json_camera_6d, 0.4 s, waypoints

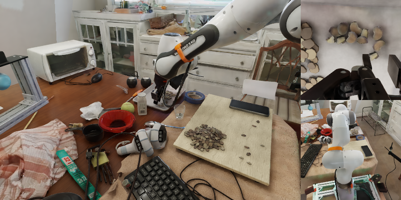R 36 2 920, -14 77 62, -50 48 -72, 27. Camera 501, 0 -86 -51
{"arm": {"position": [0.036, 0.002, 0.920], "rotation": [0.853, 0.413, -0.320, -0.502, 0.482, -0.718], "gripper": 0.027}}

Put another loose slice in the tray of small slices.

{"arm": {"position": [0.059, -0.029, 0.876], "rotation": [0.849, 0.400, -0.345, -0.514, 0.479, -0.711], "gripper": 0.027}}
